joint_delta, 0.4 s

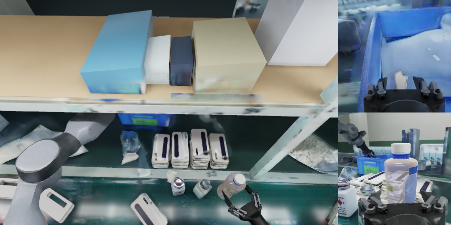R joints 4 -16 -92 121 61 40 -5, 370 -308 133, 87 45 -18, 46 -89 0, 88. L joints -24 -74 73 -34 -110 34 -17, 865 175 91, 67 -5 -74, -9 -100 -1, 59. Camera 195 -60 869, 59 2 -81, 3 -100 0

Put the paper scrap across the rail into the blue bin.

R532414457503498515419501 L448675462136476386314501
